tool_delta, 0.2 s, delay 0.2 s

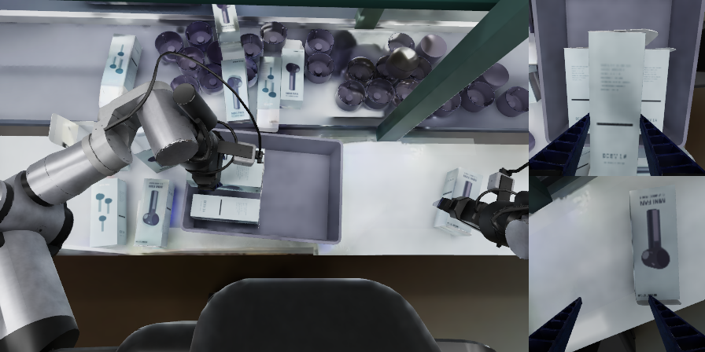R 501 764 108, 4 94 34, 90 11 -41, 86. L -81 709 194, 26 96 -2, -9 0 -100, 61. Camera 884, 3 97 25, 100 -3 0

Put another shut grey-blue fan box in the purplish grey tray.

R503536509494500496501 L500500500500500500497
